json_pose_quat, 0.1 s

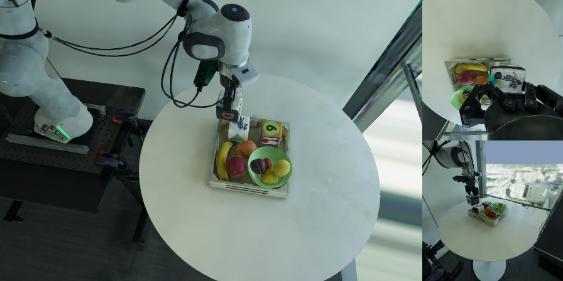R 611 97 175, 2 0 -100, 4 100 0, 70. Camera 638 -479 874, -8 51 -86, 99 17 1
{"arm": {"position": [0.611, 0.097, 0.175], "rotation": [0.012, 0.019, 1.000, 0.001], "gripper": 0.070}}

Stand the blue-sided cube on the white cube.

{"arm": {"position": [0.651, 0.090, 0.177], "rotation": [-0.001, -0.003, 1.000, -0.001], "gripper": 0.030}}
